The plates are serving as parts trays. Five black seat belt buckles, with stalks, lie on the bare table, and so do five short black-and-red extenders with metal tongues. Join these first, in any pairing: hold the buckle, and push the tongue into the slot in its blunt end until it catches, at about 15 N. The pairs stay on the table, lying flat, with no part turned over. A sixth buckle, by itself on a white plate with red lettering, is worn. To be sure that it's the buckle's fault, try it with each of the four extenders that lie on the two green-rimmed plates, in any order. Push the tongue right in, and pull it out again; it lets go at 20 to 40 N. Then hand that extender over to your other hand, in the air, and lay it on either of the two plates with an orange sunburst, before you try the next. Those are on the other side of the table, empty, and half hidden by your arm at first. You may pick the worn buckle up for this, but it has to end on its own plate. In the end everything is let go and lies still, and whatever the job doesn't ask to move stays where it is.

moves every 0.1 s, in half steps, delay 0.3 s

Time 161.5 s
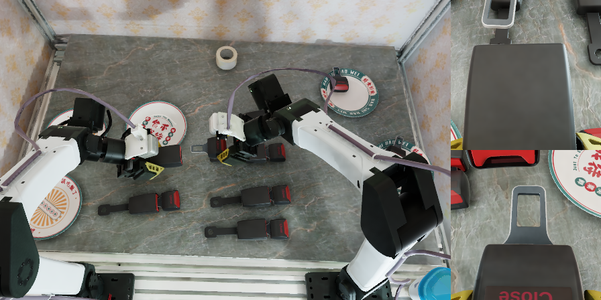C567 R499679334428569495493500600053 L465681328579560511512502401049

R486482486499490510490 L497508497
R486480486499490510490 L497506497
R486480486499490510490 L497506497
R488482487499490510490 L497506497
R489484491501492508490 L497508497
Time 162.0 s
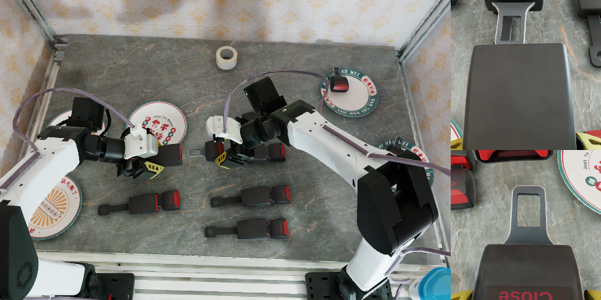C567 R498680333428569493491502600053 L465680328579560511512503401049

R494488495500496506490 L497506497
R497490497 L498506496
R499492502 L500506497
R499494502 L500506497
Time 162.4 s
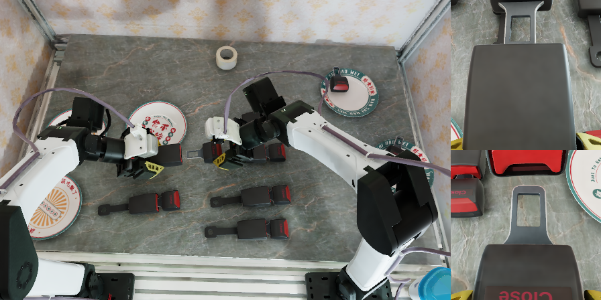C567 R496679331426567490488502599053 L465680328579560511512503401049

R502496501 L498506499
L498504499
hold
hold
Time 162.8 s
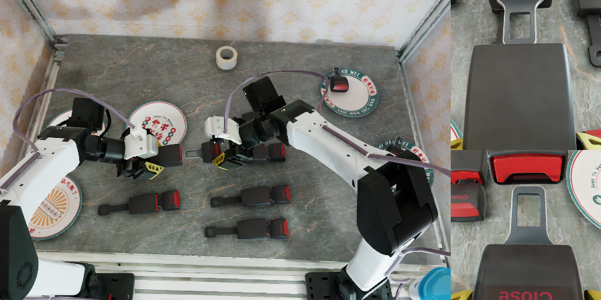C567 R496678331425566489487501599053 L465680328579560511512503401049

hold
R499502502
R495504503502502501490
R496506502
R494510500500502500490
R492508503
R489506504
R486504507
R485504508
R486506507
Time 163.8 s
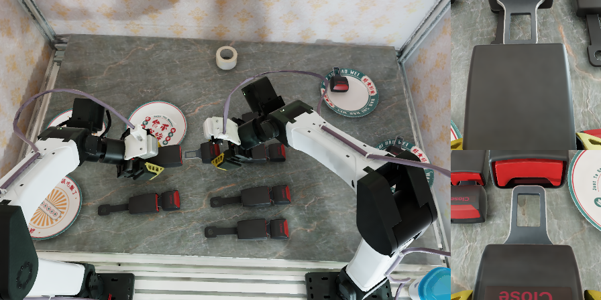C567 R495678330425566489486501599053 L465680328579560511512503401049

R486510504
R489512507
R489512507
R491512508
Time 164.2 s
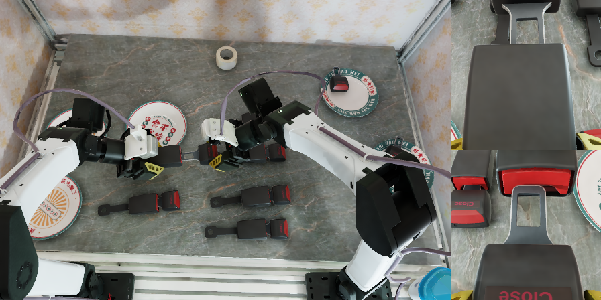C567 R494678329425565488486502599053 L465680328579560511512503401049

R491510508
R491510508
R491510508
R492510506
